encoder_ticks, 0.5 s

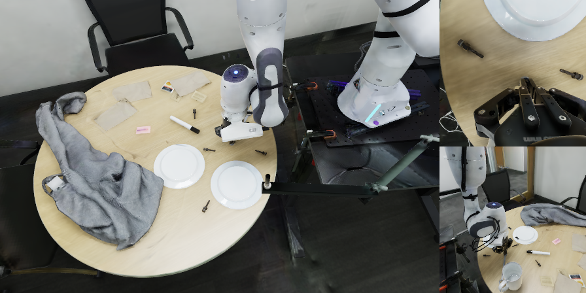R joints -6 49 -2 -138 -6 189 86, 403 -54 25, -1 0 -100, 100 2 -1, 12. Camera 546 524 925, -9 -53 -85, -99 16 0
1977,2610,2023,474,1985,4193,3023,12

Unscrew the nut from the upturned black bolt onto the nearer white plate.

1963,2615,1969,488,1692,4206,2650,0
